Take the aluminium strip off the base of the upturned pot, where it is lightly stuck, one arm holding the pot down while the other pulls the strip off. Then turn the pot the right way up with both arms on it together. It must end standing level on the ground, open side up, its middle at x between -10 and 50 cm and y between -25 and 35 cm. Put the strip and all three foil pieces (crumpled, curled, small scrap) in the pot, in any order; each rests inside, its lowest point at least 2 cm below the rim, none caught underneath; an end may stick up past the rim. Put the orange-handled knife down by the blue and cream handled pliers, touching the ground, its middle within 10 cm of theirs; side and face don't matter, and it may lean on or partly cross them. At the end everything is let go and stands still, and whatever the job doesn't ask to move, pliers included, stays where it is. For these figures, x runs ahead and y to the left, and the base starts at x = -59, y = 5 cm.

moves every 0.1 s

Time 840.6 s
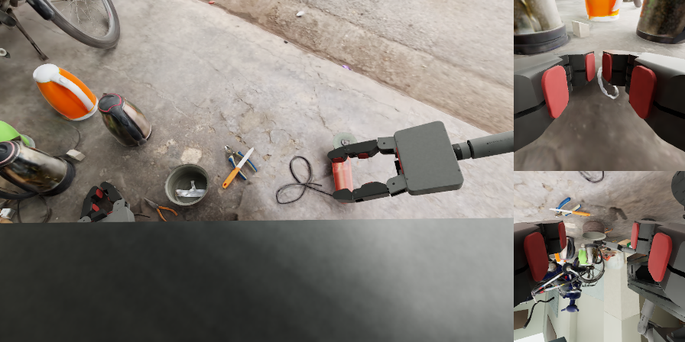C566 R562671323415553500500500400106e669575266 L348728333453532582587504549026e390629218 E500565

L500501499500500500505
hold
hold
L501502499
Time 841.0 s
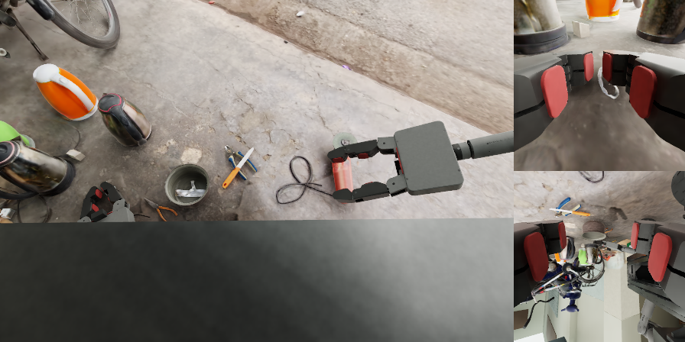C566 R562671323415553500500500400106e669575266 L348728332453532582587504549027e390629218 E500565

L501502499499500500505
hold
hold
hold
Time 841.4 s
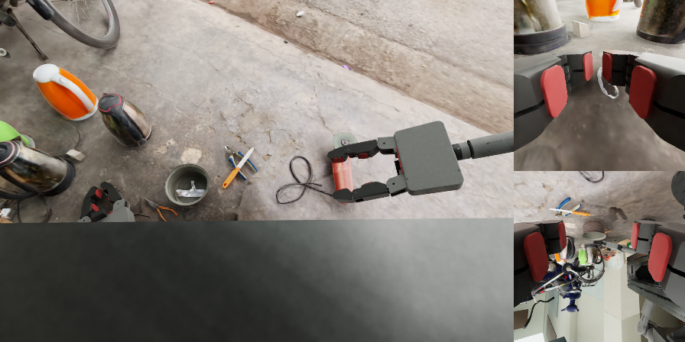C566 R562671323415553500500500400106e669575266 L348728332453532582587504549026e390629218 E500565

hold
hold
hold
hold
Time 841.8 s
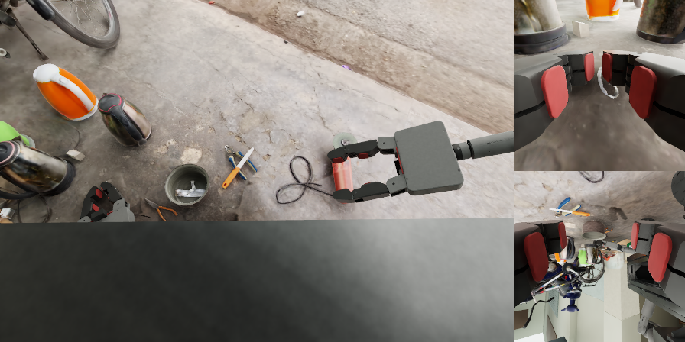C566 R562671323415553500500500400106e669575266 L348728332453532582587505549025e390629218 E500565

hold
L501501500500501500513
L500501499500500499500
L500501499501500498500
